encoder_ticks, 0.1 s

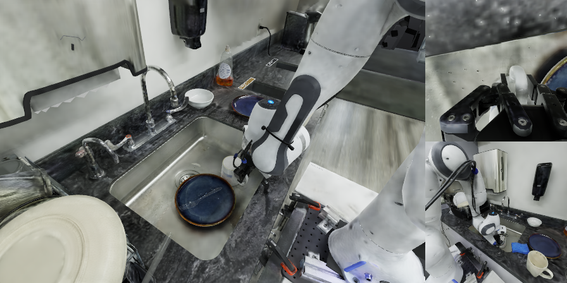R joints -6 16 -1 -158 2 179 -2, 395 -53 -87, 9 -1 -100, 14 99 0, 33. Camera 206 450 533, 43 -63 -65, -80 -60 5
1977,2230,2040,248,2072,4089,2025,33

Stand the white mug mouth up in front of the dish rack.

1984,2234,2038,256,2073,4085,2029,0
